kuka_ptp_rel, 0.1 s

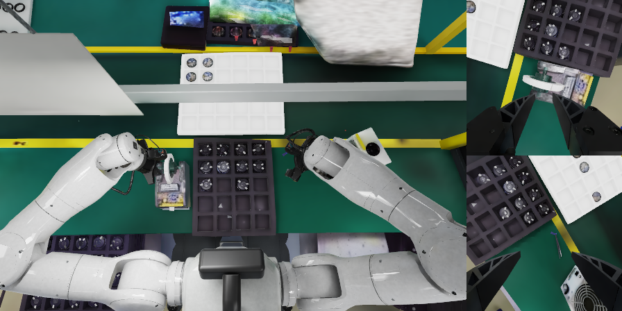R joints -107 49 98 -127 94 39 18, 344 -228 229, 20 10 -97, 85 -51 13, 89. L joints 123 17 -121 -121 -39 50 -61, 326 259 210, 5 -16 -99, -96 -28 0, 40. Camera 154 -1 1113, 23 0 -97, 0 -100 0

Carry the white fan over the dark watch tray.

R: PTP_REL {A1 0.49, A2 0.50, A3 -1.16, A4 0.19, A5 1.01, A6 -0.86, A7 -0.05}
R: GRIP(89.3)
L: PTP_REL {A1 0.54, A2 1.79, A3 -0.51, A4 -0.04, A5 -0.35, A6 0.50, A7 0.06}
L: GRIP(39.4)
